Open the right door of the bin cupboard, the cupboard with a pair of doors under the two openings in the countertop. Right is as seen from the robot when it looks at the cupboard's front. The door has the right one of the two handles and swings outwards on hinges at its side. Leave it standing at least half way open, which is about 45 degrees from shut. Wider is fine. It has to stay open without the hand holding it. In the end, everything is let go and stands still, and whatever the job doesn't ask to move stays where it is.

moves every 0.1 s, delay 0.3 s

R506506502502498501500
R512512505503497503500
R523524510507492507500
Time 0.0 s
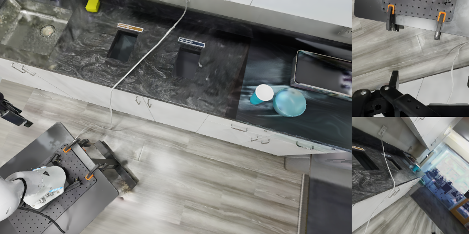C576 R358655284511596476422524558088e302587191

R533534513510489511500
R543546517514486514495
R548554521517485516495
R551559523520485515493
R552560525521486513500
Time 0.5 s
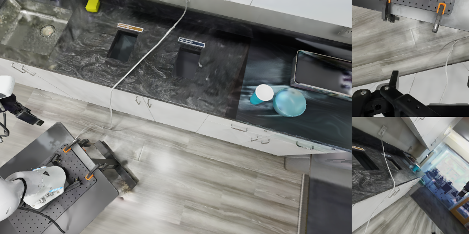C576 R365661287507598483417515554088e305585193

R553560525522488510500
R553559526523490507500
R554559527522492504500
R554560527522493502500
R556560527520495499493
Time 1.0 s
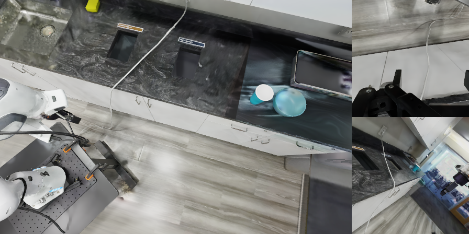C576 R385683295493599510409490539081e318579200

R558561527518496496493
R561561526515498493493
R548544521509498493500
R551544521507499491500
R539529518505499493500
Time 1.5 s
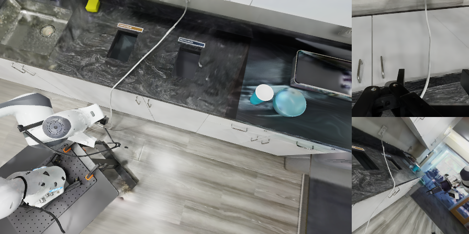C576 R404704304490592539407477529074e338575217

R547536520506499491500
R554544522506500489500
R562554525506500488495
R567562526504500487495
R565563526502499488495
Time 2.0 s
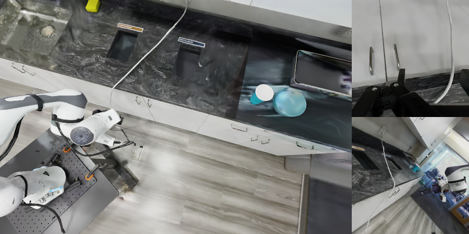C576 R418718310497587548406481528073e350579240

R562560526500499489500
R553550523499499491500
R545541521498499492500
R535528517500499494500
R527519513501499495500
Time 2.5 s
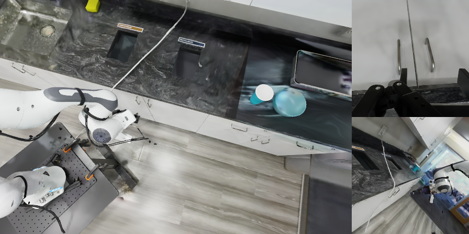C576 R437737316510585551405493529067e361593263

R519510508501499496500
R513503505502499497500
R509500504
R507498504
R506498503
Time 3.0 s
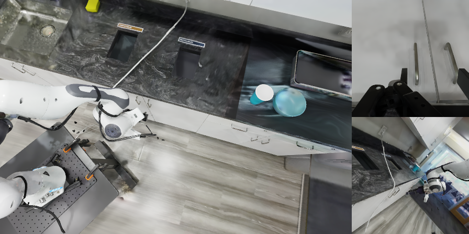C576 R446747320513586549404499528067e367603273

R506498503
R505499502
R503500501
hold
hold
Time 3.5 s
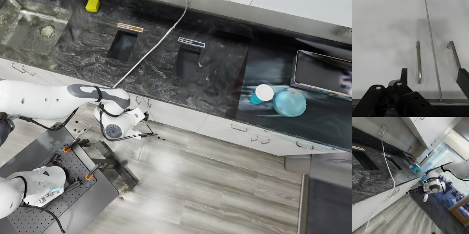C576 R448747321515585550404500528067e368604273

hold
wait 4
R502507506500500500494
R504515512500500500494
R508529522499500500487
R511541529499500500492
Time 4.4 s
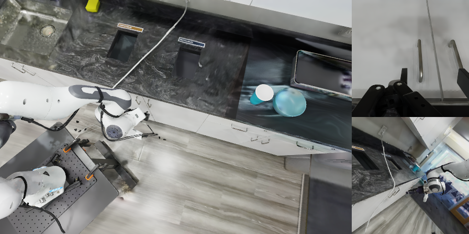C576 R448747321515585551404500528066e369605273

R513549534499500500486
R516553535499500500493
R516549531499501500490
R516542527
R514531521499502500495
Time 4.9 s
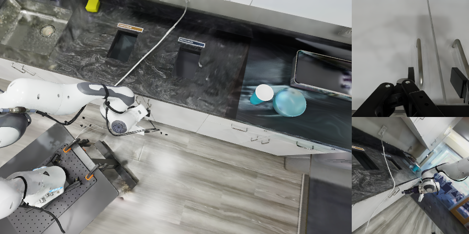C576 R449757330514584552404500527048e371613279

R513522516
R511513511499503500500
R509508507499503500500
R506504504499503500461
R505503502499503500461
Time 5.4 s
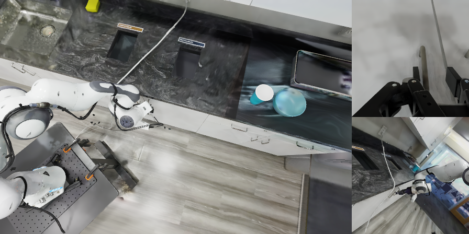C576 R452770339513584552403500525040e375627285

R504502500499504501463
R503501499499504501472
R502501499499503501482
R498501501499502501491
R498501501499502501491
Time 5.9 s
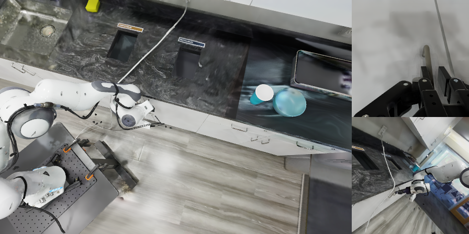C576 R454771340514584552403500525014e375630286

R498501500499502501491
R498501500
R498501500
R498501500
R498501500
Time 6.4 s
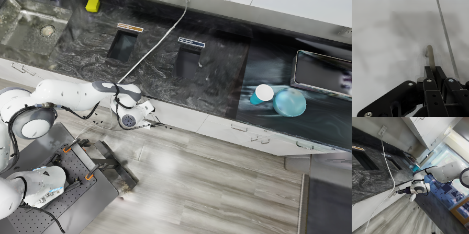C576 R455771340514584552404500527009e376630285

R498501500
R498501500
R498501500
R497501495499499500491
R496501491
R494501479499495500491
R492501467499493500491
R490501448499489500491
R489501433499485500491
R491501419499483500491
R494501410498481500491
R499501406498481500491
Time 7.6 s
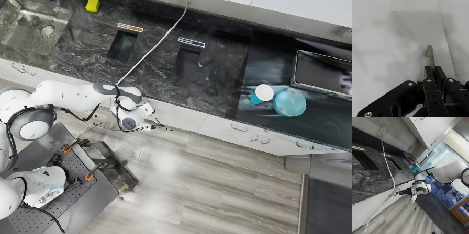C576 R454771335512584553403500523009e377628284

R504501405498482500491
R510501407498482499491
R514500409498482499491
R520500413498482499491
R523500417498482499491
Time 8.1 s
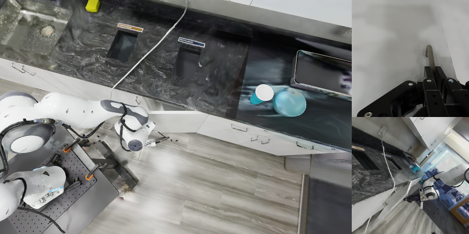C576 R453772309499584555400499501009e384623275

R527500423499482499491
R530500427500481499491
R534500431500481500491
R538500432500481500491
R540500437500481500491
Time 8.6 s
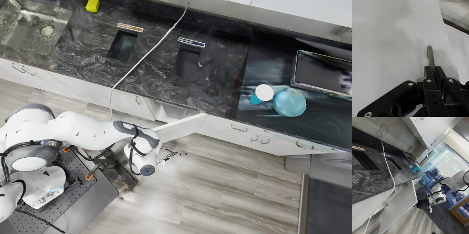C576 R460772279489585552402499480009e394624264

R541500441500482500491
R539500449500484500491e526531460
R537500456500485500491e523530461
R531500465500487501491
R526500472500489501491
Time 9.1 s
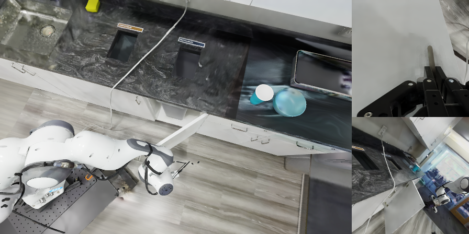C576 R472772257479585549408500461009e404633252

R519500481500491501491
R514500487500493501491
R508500492500495501491e506510485
R505500496500496501491e504506488
R502500498500497501491
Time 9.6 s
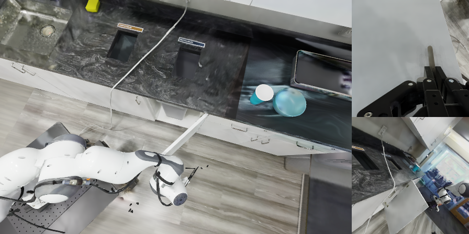C576 R482772245474585546413500450009e409640242

hold
hold
hold
hold
hold
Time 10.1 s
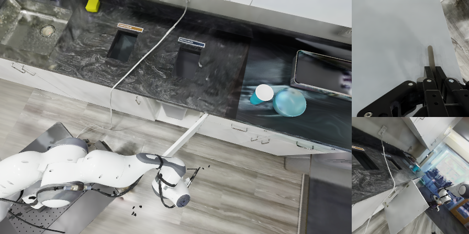C576 R484772244473585546414501448009e411642239

R500500500500499501521
R500499500500500501521
R502497498501500501536
R502494494500500501527
R505484486500500501539
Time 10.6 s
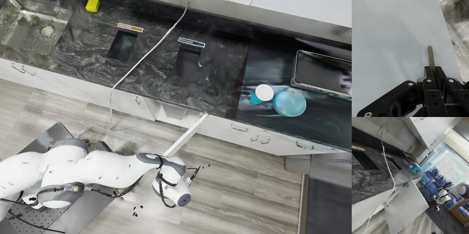C576 R484772244472585545415500447014e411642239

R509476479500500501530e502489480
R514466473500500501540e502486475
R517457470501501501536
R516454472502501501527
R515454475502501501518
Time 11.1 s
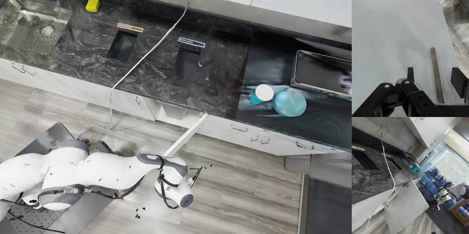C576 R487770242472586543416500446057e411642237

R509464482502501501510
R505472487
R499483493e499491490
R496489497e499491493
R494492500
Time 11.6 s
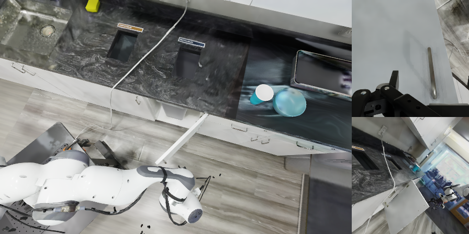C576 R495757232473585545415501447088e412640228

R494492501
R494492500
R494492500
R494492500
R494494500
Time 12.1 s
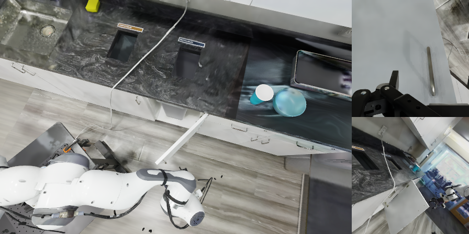C576 R496755231472585545415500447088e412640226

R494496500
R495498500
R496500500
hold
hold
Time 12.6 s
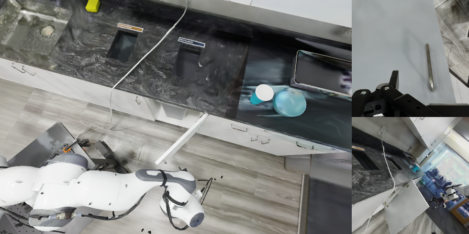C576 R495753231472585545415500447088e412638226

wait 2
R502501500
hold
R502501500
R502501500
R502501500
R502501500
R502501500
R502501500
R502501500
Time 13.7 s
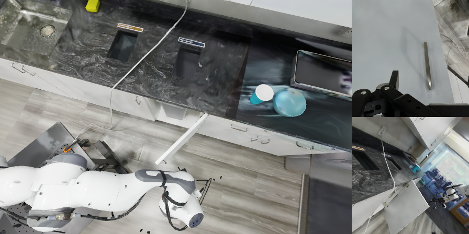C576 R494753231472584546415500447088e412637226

hold
hold
hold
hold
hold
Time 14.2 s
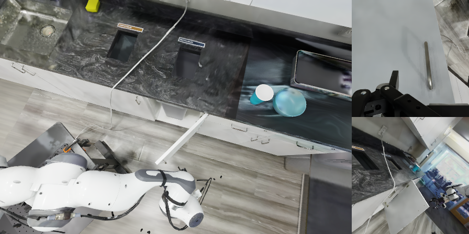C576 R494753231472584546415500447088e412637226

hold
hold
hold
hold
hold
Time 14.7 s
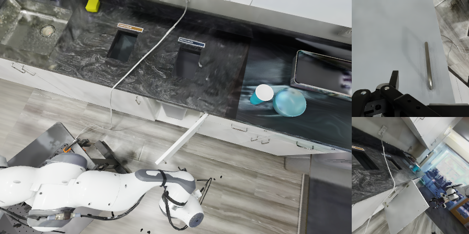C576 R494753231472585545415500447088e412637226

done
